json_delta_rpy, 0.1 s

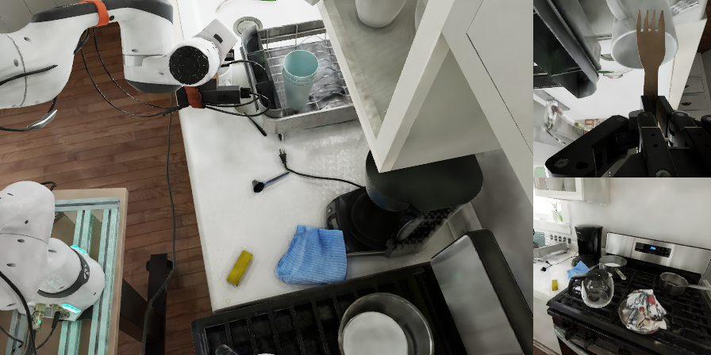R 381 473 237, 4 71 -71, -100 4 -1, 12. Camera 473 -337 1136, 3 45 -89, 100 -6 0

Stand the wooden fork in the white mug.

{"arm": {"position": {"x": -0.5, "y": 0.0, "z": 0.1}, "rotation": {"roll": -0.1, "pitch": 0.0, "yaw": 0.1}, "grip": 0.00}}
